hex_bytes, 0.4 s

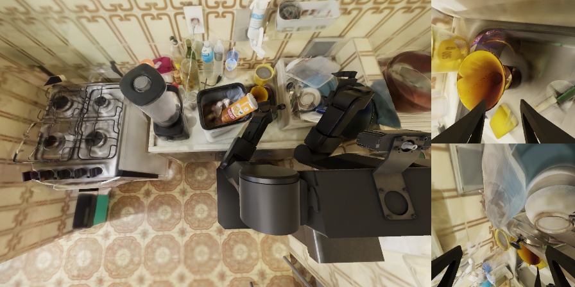R 534 570 419, -2 62 79, 4 79 -61, 99. L 296 783 432, 18 67 72, 31 65 -69, 41. Camera 822, 0 97 24, 100 0 0

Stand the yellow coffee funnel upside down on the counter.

80080080080080080001F81D8138158358227D095C
